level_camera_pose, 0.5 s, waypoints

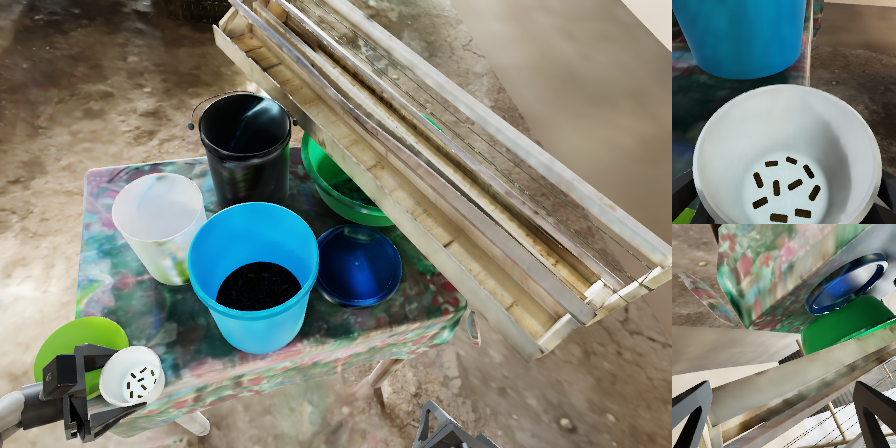R 215 556 71, 3 63 78, -84 -41 36, 89. L -239 674 144, 87 33 36, 38 0 -92, 76. Base. Camera 711, 9 83 56, 99 -11 0
R554639268503563578416459536089 L440668286587533536538500408076 B500500500

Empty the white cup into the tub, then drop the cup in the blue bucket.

L436654284585538538537510407070
